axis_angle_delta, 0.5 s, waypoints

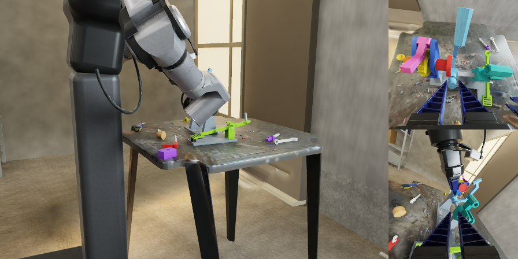R 293 -47 156, 29 96 -5, 80 -21 55, 17. L 330 86 154, 68 -3 -73, 6 -99 10, 29. Camera -218 -1180 325, 39 90 -22, 92 -40 0

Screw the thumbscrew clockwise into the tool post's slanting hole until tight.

right position: 0.0 0.0 0.0; gripper: 1.7
left position: -0.2 0.3 -0.1; rotation: -0.68 0.04 0.73 37.2; gripper: 2.9
